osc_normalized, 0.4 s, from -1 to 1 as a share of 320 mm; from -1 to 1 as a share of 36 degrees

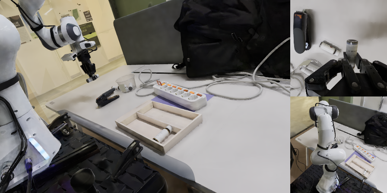R 460 429 125, 1 0 -100, -1 100 0, 24. Camera -19 -620 373, 56 73 -38, 68 -67 -29

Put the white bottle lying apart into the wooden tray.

[0.001, 0.000, 0.002, 0.000, 0.000, 0.000, 1.00]
